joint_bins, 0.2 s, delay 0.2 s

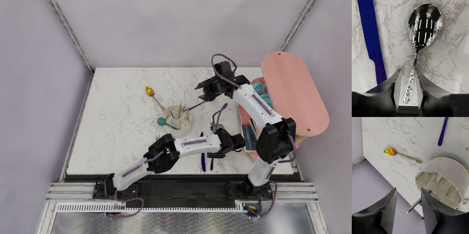R joints 20 103 93 -43 -6 83, 424 -85 209, 53 32 -78, -68 -39 -62, 39. L joints -73 143 124 -66 -22 -70, 177 -152 19, 36 4 -93, -2 -100 -5, 22. Camera -144 24 956, 50 1 -87, 0 -100 -1

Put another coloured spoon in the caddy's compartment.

128 128 128 128 128 128 114 133 107 114 121 125 123 66
